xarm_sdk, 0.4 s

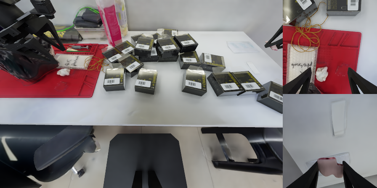R 570 -518 76, 17 15 -97, 10 98 17, 40. L 473 293 114, 0 -28 -96, -100 -7 2, 64. Base. Camera 220 24 299, 49 0 -87, 0 -100 0
right.set_servo_cartesian([569.7, -518.1, 75.5, 170.3, 8.5, 172.6])
right.set_gripper_position(337)
left.set_servo_cartesian([472.8, 293.1, 114.0, 178.8, -16.4, -85.9])
left.set_gripper_position(542)
base.move(0.0, 0.0, 0.0)

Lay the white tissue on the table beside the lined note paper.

right.set_servo_cartesian([572.8, -545.6, 51.6, 177.0, 10.5, 172.3])
right.set_gripper_position(306)
left.set_servo_cartesian([479.5, 313.9, 100.5, 180.5, -10.8, -85.9])
left.set_gripper_position(552)
base.move(-0.1, 0.0, 0.0)
